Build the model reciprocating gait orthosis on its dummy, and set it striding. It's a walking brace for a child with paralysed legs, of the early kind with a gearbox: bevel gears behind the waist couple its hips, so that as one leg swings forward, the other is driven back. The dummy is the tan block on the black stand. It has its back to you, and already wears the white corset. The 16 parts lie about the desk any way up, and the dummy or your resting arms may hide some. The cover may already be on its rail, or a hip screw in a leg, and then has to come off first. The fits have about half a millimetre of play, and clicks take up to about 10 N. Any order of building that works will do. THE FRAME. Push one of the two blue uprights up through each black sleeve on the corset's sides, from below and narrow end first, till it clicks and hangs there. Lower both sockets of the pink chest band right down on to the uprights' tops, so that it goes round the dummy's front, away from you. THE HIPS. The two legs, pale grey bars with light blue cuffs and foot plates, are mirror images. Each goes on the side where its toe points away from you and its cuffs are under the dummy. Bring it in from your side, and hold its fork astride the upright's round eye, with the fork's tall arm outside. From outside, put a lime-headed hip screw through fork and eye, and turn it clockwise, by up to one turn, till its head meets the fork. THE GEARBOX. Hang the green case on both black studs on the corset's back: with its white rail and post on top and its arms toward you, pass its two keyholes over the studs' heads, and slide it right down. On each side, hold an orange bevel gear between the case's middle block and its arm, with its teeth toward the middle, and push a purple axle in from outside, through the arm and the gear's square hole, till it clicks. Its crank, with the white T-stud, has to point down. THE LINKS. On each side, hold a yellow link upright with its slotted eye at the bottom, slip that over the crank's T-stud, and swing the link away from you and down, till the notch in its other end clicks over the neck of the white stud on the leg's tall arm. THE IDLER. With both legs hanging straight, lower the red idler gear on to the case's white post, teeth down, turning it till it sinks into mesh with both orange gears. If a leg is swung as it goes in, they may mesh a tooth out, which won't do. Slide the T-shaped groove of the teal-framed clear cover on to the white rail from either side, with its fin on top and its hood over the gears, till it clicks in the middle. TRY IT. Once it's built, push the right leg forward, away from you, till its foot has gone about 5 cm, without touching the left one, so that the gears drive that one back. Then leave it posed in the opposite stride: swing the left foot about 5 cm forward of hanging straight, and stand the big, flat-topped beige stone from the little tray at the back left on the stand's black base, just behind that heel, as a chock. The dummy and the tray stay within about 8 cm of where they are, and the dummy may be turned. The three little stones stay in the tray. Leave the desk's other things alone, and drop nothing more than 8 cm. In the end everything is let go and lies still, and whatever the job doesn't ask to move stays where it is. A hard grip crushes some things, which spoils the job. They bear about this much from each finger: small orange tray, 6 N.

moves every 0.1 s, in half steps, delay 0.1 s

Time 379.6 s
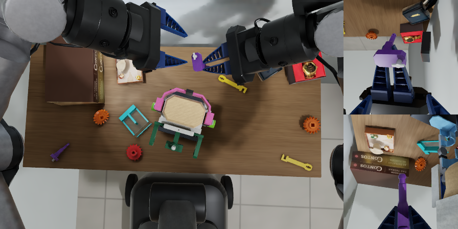C586 R513642287430572498513510401010e587608232 L503623291570571499501500600053e417592240

R498484503497506501491
R498486503497506501491
R498486503497506501491
R498486503496506500491
R497484505496506502491
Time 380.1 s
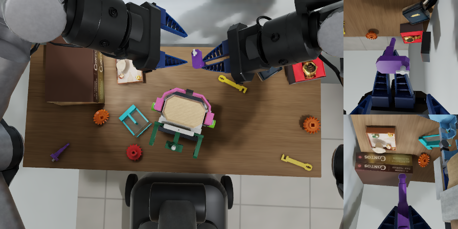C586 R513640288430572499507506400010e588607232 L503623291570571499501500600053e417592240

R498484503496506502491
R500486504496508500491
R498486503496508500491
R497484505497506501491
R498484503497506501491
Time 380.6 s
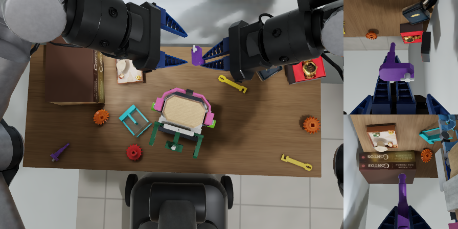C586 R512638288430571500501501400010e588606232 L503623291570571499501500600053e417592240

R498486503497506501491
R498490503
R499492502
R499494502
R499494502
R499494502
R499496502
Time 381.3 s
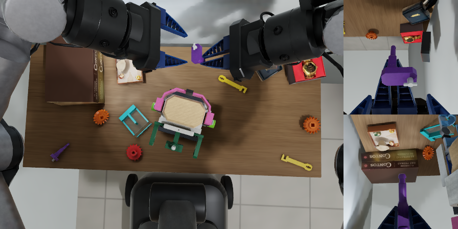C586 R512636289430571501498500400010e588606232 L503623291570571499501500600053e417592240

hold
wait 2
L512512500
L519522499
L516524500
L513520501
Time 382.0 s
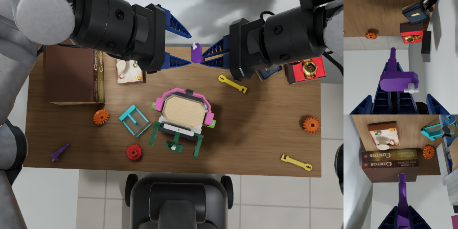C586 R512636289429571501498500400010e588606232 L506625291570571499502500600053e418593240

L513516501
L510514499
L507512499
L504510500
L506510501
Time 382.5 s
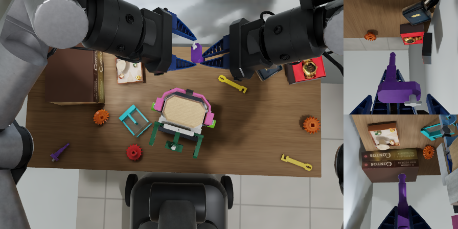C586 R512636289429571501498500400010e588606232 L509628291570571499502500600053e420594241

L506510501
L506510501
L504510500
L502506501
L500504500
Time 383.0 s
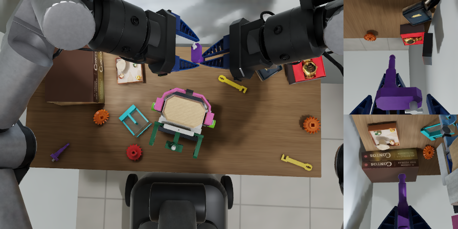C586 R512636289429571501498500400010e588606232 L510629291570571499502500600053e420595241

L500502500500500500475
L500502500500500500475
L500502500500500500486
L500502500500500500487
L500502500500500500487
L500502500500500500487
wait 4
R500500500500500500514
R500500500500500500513
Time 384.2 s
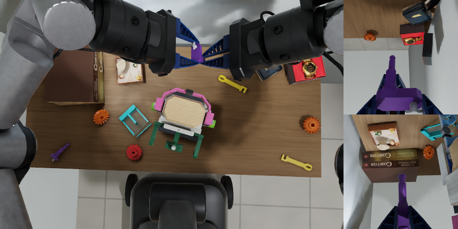C586 R512636289429571501498500400013e588606232 L510630291570571499502500600042e420595241

R500500500500500500510
hold
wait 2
R510490499
R517482498
R522478501
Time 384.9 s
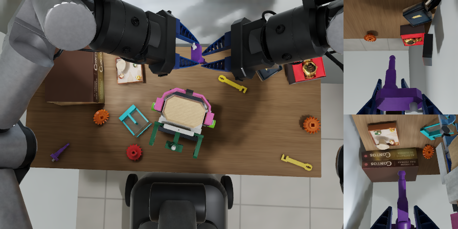C586 R514634289429571501498500400022e588605232 L510630291570571499502500600042e420595241

R521480500
R515486502
R520496497498500499540
R526500494496500495540
R531502494495502493540
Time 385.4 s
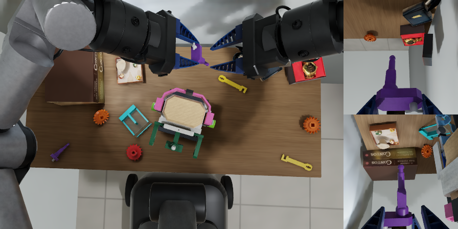C586 R519631288430572500498499400057e591602232 L510630291570571499502500600042e420595241

R529502493497502494521
R529504493497502494509e520478493
R522504494496500495500e516478495
R522512494495500493500
R523518492493502492500
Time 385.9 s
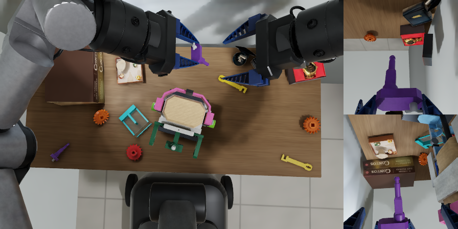C586 R525632287434575499497496400078e594599231 L510630291570571499502500600042e420595241

R526520491494504490500
R525522493494502490500
R524524491494502490500
R524524491493502492500e513488494
R524522491493502492500e513484494
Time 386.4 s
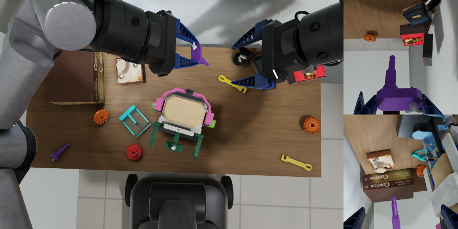C586 R531636285439579496495491401078e595597230 L510630291570571499502500600042e420595241

R522518494496502491500
R520516493498502492500
R521520491496502491500
R524524491494502490500
R524524491493502492500
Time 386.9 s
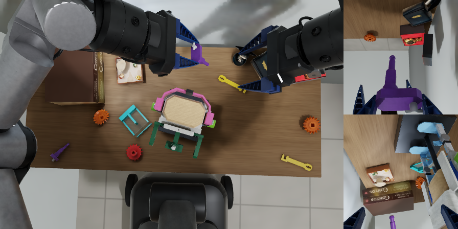C586 R536640283445583494492488401078e597595229 L510630291570571499502500600042e420595241

R526524491493504492500
R527524490494504490500e510484494
R527524490494502490500e509482496
R520518493496500491500
R519518495495502493500
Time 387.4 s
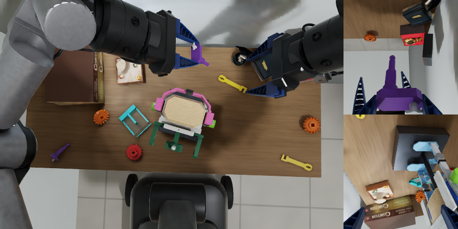C586 R541645281451587492489484402078e599594228 L510630291570571499502500600042e420595241

R523520492496504491500
R526522491494504490500
R525522489494502490500
R526524491494502490500
R526522491496502491500e506486497
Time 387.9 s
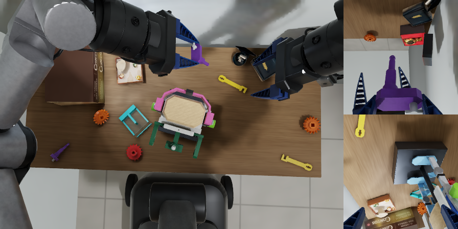C586 R547649280457590489485482403078e600593227 L510630291570571499502500600042e420595241

R524522491494502490500e506484497
R521516491496502491500
R518516492498502492500
R523520492496502491500
R526524491494504490500
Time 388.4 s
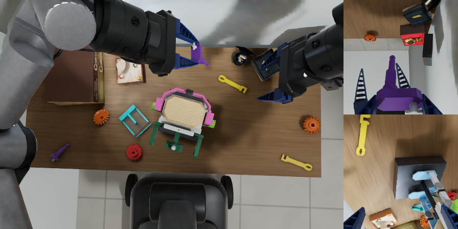C586 R552654278464592487482480404078e601591227 L510630291570571499502500600042e420595241

R526524491494504490500
R525524489496502491500
R525524489496502491500
R525524489494504490500e503490499
R519518490496502491500e502488501
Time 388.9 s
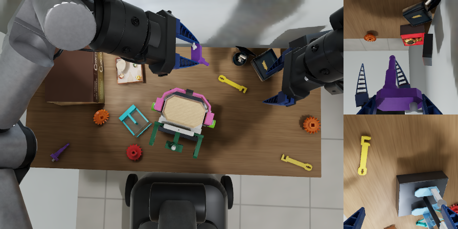C586 R557659276471594485478478405078e601591226 L510630291570571499502500600042e420595241

R522516494496502491500
R522518494496502491500
R524522491497504489500
R522522490497504489500
R525522489496502491500
